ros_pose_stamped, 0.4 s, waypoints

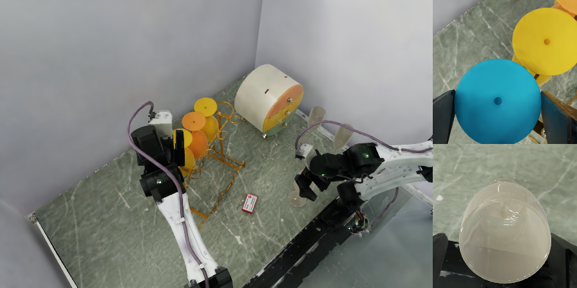R 127 -207 152, 57 13 -81, 22 -98 0, 87. L 428 153 372, 71 -48 -51, -59 -80 -7, 75. Camera -65 369 1153, 43 -37 -82, -65 -76 0
right_pose: {position: {x: 0.1270, y: -0.2070, z: 0.1516}, orientation: {x: -0.947, y: -0.105, z: -0.303, w: 0.033}}
right_gripper: {position: 0.0868}
left_pose: {position: {x: 0.4277, y: 0.1526, z: 0.3721}, orientation: {x: 0.820, y: -0.287, z: 0.478, w: 0.127}}
left_gripper: {position: 0.0750}

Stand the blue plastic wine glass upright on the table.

right_pose: {position: {x: 0.1294, y: -0.2149, z: 0.2222}, orientation: {x: -0.943, y: -0.071, z: -0.316, w: 0.076}}
right_gripper: {position: 0.0830}
left_pose: {position: {x: 0.4591, y: 0.1596, z: 0.3727}, orientation: {x: 0.822, y: -0.284, z: 0.477, w: 0.131}}
left_gripper: {position: 0.0602}
